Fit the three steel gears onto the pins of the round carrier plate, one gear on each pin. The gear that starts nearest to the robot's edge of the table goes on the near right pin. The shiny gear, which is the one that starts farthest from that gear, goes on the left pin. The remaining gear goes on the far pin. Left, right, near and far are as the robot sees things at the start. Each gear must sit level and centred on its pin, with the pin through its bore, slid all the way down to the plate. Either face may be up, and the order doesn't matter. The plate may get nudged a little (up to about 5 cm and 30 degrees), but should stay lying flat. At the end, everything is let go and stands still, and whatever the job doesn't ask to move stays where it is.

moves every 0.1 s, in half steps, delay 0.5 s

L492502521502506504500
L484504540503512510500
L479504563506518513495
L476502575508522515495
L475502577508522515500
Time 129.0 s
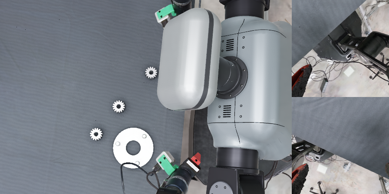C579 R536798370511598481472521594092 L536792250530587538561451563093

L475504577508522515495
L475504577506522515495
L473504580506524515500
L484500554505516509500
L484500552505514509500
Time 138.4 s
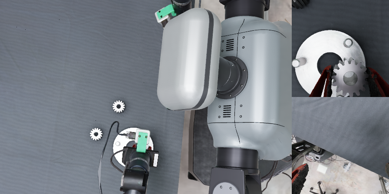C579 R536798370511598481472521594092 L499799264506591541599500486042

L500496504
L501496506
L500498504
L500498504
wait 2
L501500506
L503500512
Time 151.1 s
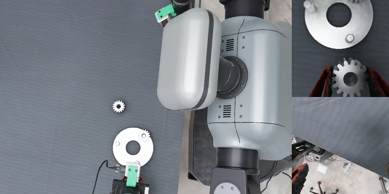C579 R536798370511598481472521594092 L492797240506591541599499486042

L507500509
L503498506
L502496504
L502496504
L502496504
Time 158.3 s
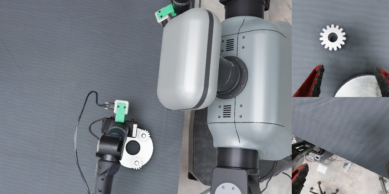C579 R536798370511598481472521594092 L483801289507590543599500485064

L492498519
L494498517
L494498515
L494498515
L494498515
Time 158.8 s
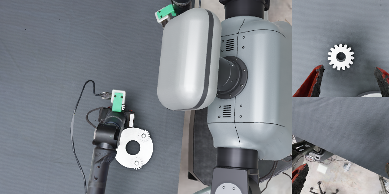C579 R536798370511598481472521594092 L480801295507590543599500485064

L497498508
L498498504
hold
hold
L498514498
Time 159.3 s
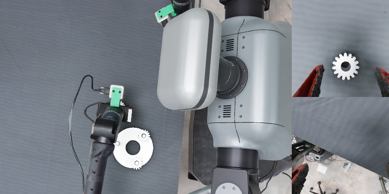C579 R536798370511598481472521594092 L479801299507590543599500485064

L496526498
L498532498
L502526500
L502518502
L502516502
L502516502
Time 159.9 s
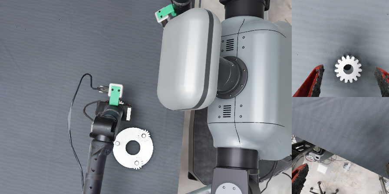C579 R536798370511598481472521594092 L478803299506591542599500486064

L500516502
L500514502
L500514502
L502510502
L502504502
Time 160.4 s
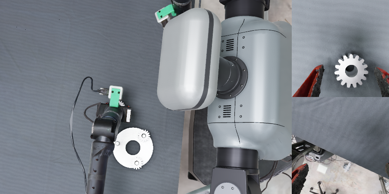C579 R536798370511598481472521594092 L478808299506591542599500486064

hold
hold
hold
L500500502500500500460
L500500502500500500460
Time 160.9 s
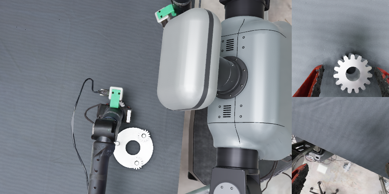C579 R536798370511598481472521594092 L478811299506591542599500486064

L500500502500500500460
L500500500500500500460
L500500500500500500460
L500500500500500500460
L500478500
L500456500
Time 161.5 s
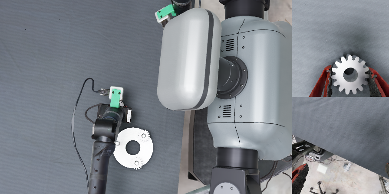C579 R536798370511598481472521594092 L478811299506591542599500486042

L498428482
L492412465
L491434441
L487466423
L491482424
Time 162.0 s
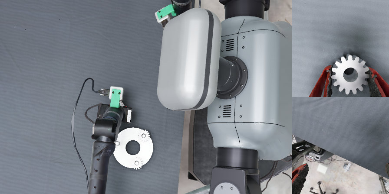C579 R536798370511598481472521594092 L479809299507591541599498486042

L494486426
L491488424
L494490428
L493492424
L493490424
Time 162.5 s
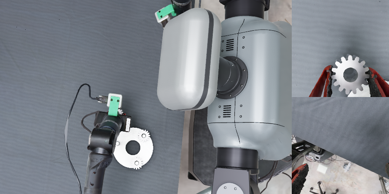C579 R536798370511598481472521594092 L478796287507591542599499485042

L496490426
L493490424
L494490430
L495492436
L495492454
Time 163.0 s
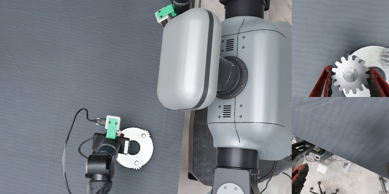C579 R536798370511598481472521594092 L477795270508590542599499484042

L498502486
L501510512
L505512524
L507510523
L504508518
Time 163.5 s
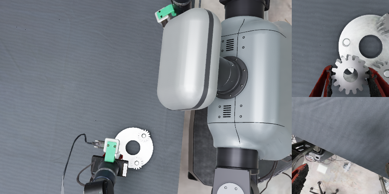C579 R536798370511598481472521594092 L476794255507591541599499485042

L502508514
L504506516
L502506516
L504504514
L501502510
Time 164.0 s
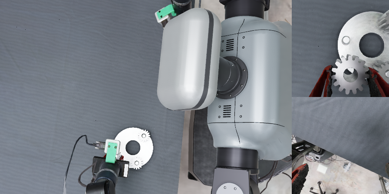C579 R536798370511598481472521594092 L477797257507591541599500485042

L501498506
hold
hold
hold
hold
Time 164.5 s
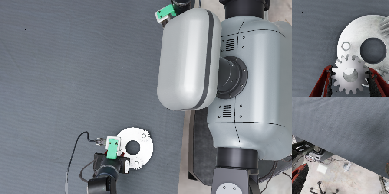C579 R536798370511598481472521594092 L477799259507591541599499485042

L501500506
L501502512
L502504516
L504504516
L506504513
L504506514
L506506513
L506506515
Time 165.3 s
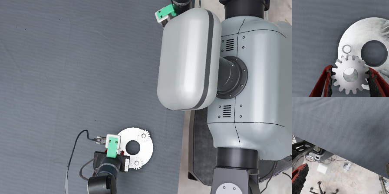C579 R536798370511598481472521594092 L477799261506591542599500486042

L504506514
L503504510
L503504510
L503506510
L503506510
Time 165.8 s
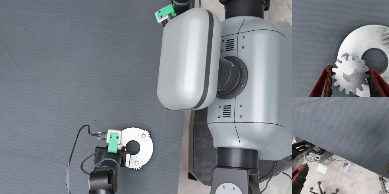C579 R536798370511598481472521594092 L478800264506591542599500486042

L503510506
L502514502
L502510500
L498508498
L496510498
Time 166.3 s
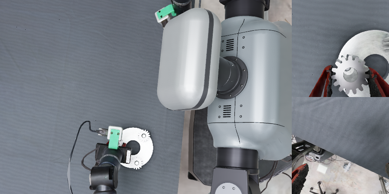C579 R536798370511598481472521594092 L478801267507590542599500486042

L496512496
L498512498
L500514498
L502516500
L502516500
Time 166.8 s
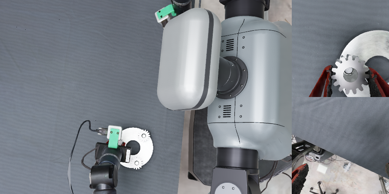C579 R536798370511598481472521594092 L478804267506591542599500486042

L504516500
L504516502
L504516502
L504516502
L504510502
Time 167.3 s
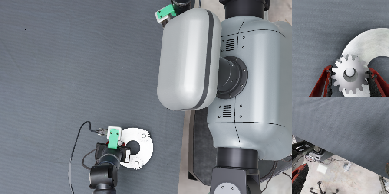C579 R536798370511598481472521594092 L478807267507591542599499486042

L502508500
L502508500
L502508500
L502508500
L502508500
